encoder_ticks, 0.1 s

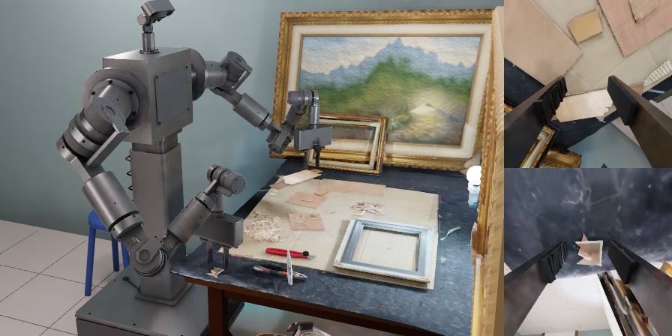R joints 134 -57 -124 -106 52 127 -19, 332 -326 28, -1 0 -100, 98 -21 -1, 51. L joints 45 56 -56 -107 -54 128 -17, 441 456 108, 0 0 -100, -68 -73 0, 50. Camera 935 -1679 884, -32 88 -34, 94 34 0
3571,1398,636,842,2638,3494,1836,51,2555,2684,1412,831,1435,3506,1855,50

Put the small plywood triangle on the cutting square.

3567,1399,631,846,2632,3483,1832,51,2556,2684,1412,831,1435,3506,1855,49
